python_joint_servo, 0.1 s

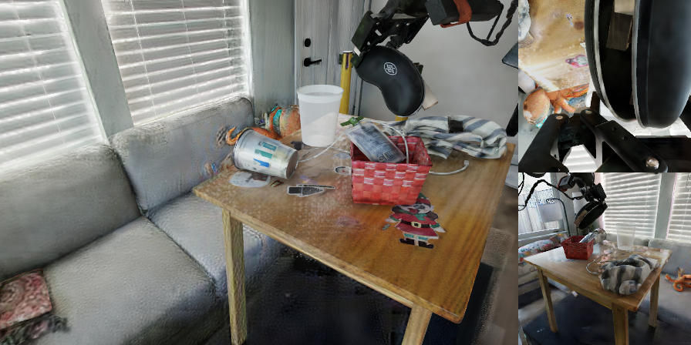R joints 1 -31 5 -141 -9 143 20, 517 39 225, 55 -7 -83, 14 99 1, 73. Camera 144 601 337, 71 -52 -48, -62 -79 -6
arm.servo_j([0.019, -0.541, 0.084, -2.463, -0.149, 2.503, 0.354])
arm.gripper.move(0.073)

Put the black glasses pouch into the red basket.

arm.servo_j([-0.011, -0.756, 0.201, -2.743, -0.232, 2.830, 0.468])
arm.gripper.move(0.033)
